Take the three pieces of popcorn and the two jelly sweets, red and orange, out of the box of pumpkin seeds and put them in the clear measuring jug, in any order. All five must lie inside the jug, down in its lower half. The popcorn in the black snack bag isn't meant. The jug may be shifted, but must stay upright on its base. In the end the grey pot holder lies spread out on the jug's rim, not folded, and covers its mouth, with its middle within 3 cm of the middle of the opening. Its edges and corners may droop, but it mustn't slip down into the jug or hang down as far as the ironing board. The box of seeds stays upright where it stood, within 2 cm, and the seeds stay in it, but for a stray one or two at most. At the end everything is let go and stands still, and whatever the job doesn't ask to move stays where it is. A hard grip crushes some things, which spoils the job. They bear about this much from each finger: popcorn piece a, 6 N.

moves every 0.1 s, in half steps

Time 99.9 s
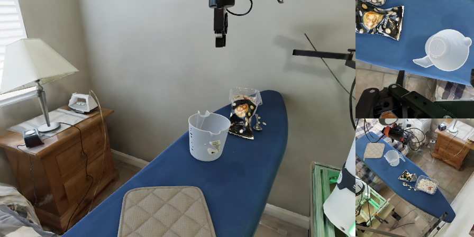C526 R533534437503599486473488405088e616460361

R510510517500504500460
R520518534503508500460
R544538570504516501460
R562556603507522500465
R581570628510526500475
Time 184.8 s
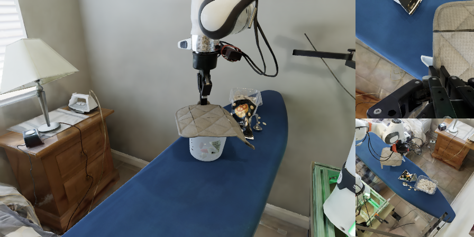C526 R521578437501600500508500400009e605461369

R503490500
R501492496
R502496494
R502500494
R503502495
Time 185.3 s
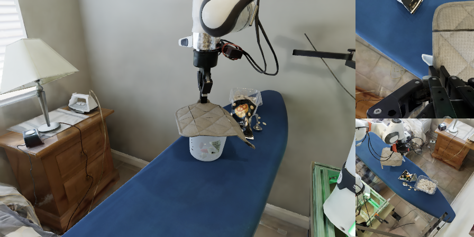C526 R521577438500600500509500400009e606461369

R503502495
R503502495
R503502495
R502500497
hold
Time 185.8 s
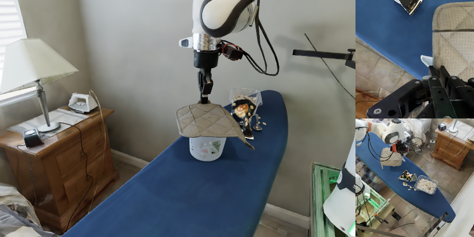C526 R522577437500600500509500400009e606461369

hold
hold
R498500499500500500523
R498500499500500500523
R498498499500500500523
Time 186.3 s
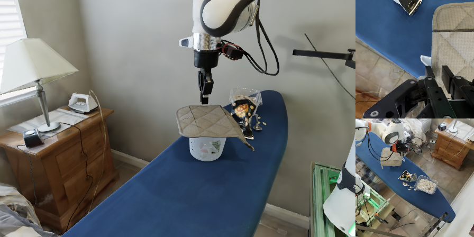C526 R522577437500600500509500400023e606461369

R498498499500500500514
R498482506500500500505
R498466513
R496430519
R494400525
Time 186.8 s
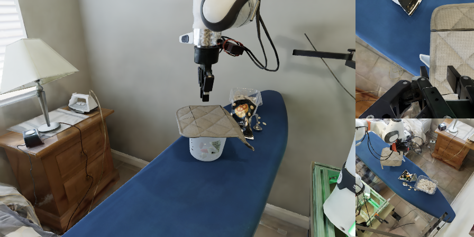C526 R522573437500600499509499400032e608461368

R496382524
R498376520
R500400517
R501426516505500496500
R501460516506500495500
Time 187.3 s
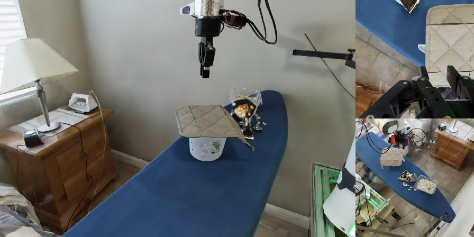C526 R521554438497600497509497400032e615460366

R500482517506500495500
R501494520506500495500
R501498520507500493500
R501498520507500493500
R501498520507500493500
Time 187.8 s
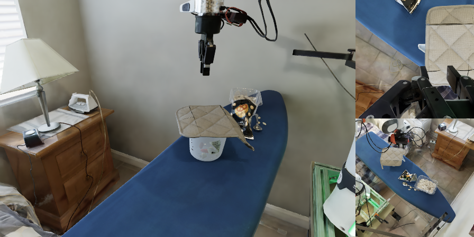C526 R521552438498600498510498400032e615460366

R500498517506502495500
R498500516503504495500
R498502510
R498502506
R498502503
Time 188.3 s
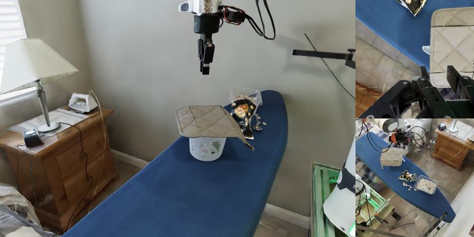C526 R521552440500600500509500400032e613460366

hold
hold
hold
hold
hold
